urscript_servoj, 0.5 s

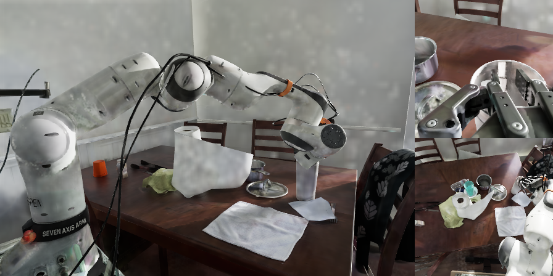R joints -16 60 -17 -65 97 119 66, 848 -232 203, 76 52 -39, 57 -82 0, 23. Camera -118 -631 478, 68 70 -20, 71 -70 -3
servoj([-0.2833, 1.0427, -0.2941, -1.1274, 1.6965, 2.0818, 1.1519])
rq_move(185)

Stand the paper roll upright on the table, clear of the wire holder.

servoj([-0.2427, 0.8430, -0.3267, -1.3123, 1.6068, 2.0591, 1.0966])
rq_move(183)
